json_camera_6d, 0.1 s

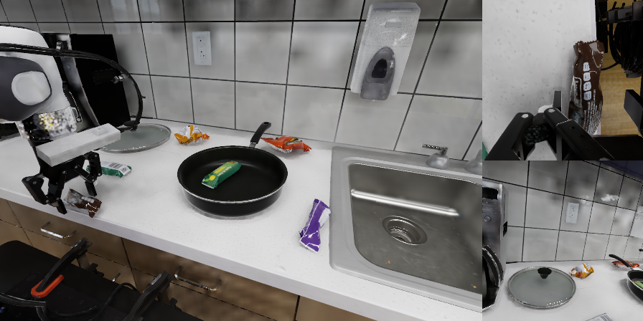R -371 93 535, -1 88 48, -43 43 -80, 66. Camera 362, 1 -88 -47
{"arm": {"position": [-0.371, 0.093, 0.535], "rotation": [0.903, 0.215, -0.372, -0.429, 0.427, -0.796], "gripper": 0.066}}

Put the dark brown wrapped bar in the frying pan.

{"arm": {"position": [-0.370, 0.094, 0.543], "rotation": [0.896, 0.216, -0.388, -0.444, 0.416, -0.794], "gripper": 0.065}}
